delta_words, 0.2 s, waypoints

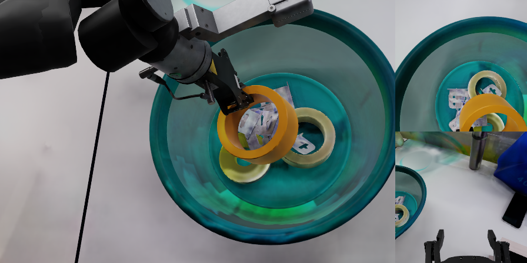R 251 473 167, -22 59 78, 96 -1 29, 70. L -112 612 268, 24 97 6, 25 0 -97, 12. Camera 724, -27 91 32, 96 28 0

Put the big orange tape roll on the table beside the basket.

L right 1 up 27 away 2 tipaway 0 close 12
